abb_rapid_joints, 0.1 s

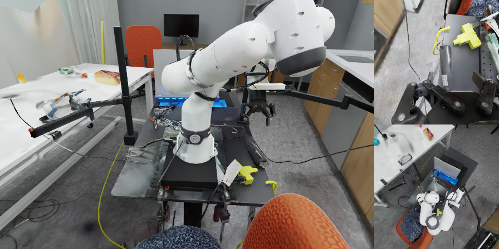R joints -148 -59 -87 -154 -73 85 -3, -274 -112 94, -4 52 -85, 99 11 2, 88. Camera 2 737 563, 4 -87 -48, -100 -5 1
MoveAbsJ [-147.7,-58.9,-86.8,-154.5,-73.1,84.9,-3.1], vmax, fine, tool0;
g_MoveTo 87.9;

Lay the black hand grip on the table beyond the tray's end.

MoveAbsJ [-148.3,-60.4,-89.7,-155.9,-76.6,87.6,-5.2], vmax, fine, tool0;
g_MoveTo 88.0;
